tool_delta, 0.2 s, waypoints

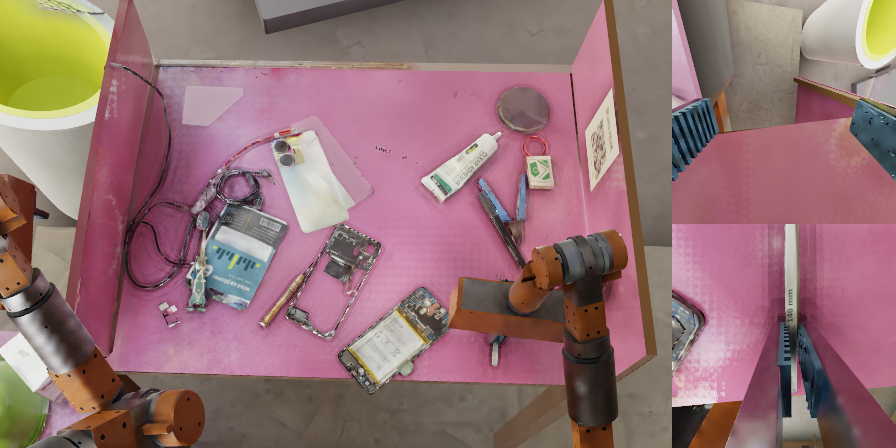R 228 1142 306, 0 100 1, 99 0 -14, 6. L -403 1049 394, 0 96 28, 1 -28 96, 88. Camera 1166, 0 92 38, 100 0 0

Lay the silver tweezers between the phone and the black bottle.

R499500505500500500494 L499499502500500500500
